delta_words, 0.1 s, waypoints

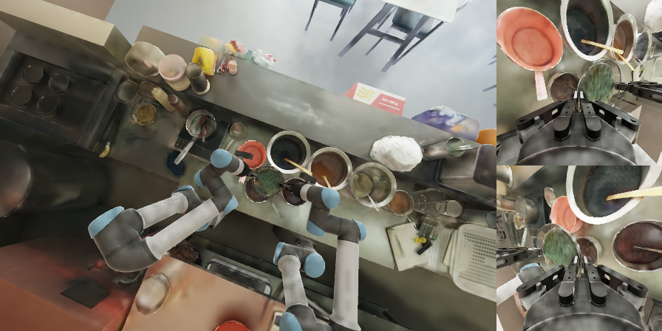R 184 977 16, -50 85 18, 80 53 -29, 11. L 27 975 73, 50 85 -18, 80 -53 -29, 4. Camera 1257, 0 99 13, 100 0 0

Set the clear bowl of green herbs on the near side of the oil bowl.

R down 1 near 1 tipaway 0 close 11 L right 1 near 1 tipaway 0 close 4
